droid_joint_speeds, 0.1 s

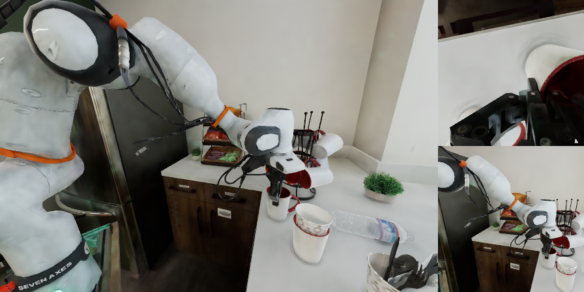R joints -29 27 10 -105 -3 137 50, 625 -224 89, 8 3 -100, 93 35 8, 6. Camera 194 -479 446, 56 79 -26, 81 -59 -5

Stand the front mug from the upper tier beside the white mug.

[-0.03, 0.01, 0.03, 0.01, -0.02, 0.00, 0.01, 1.00]
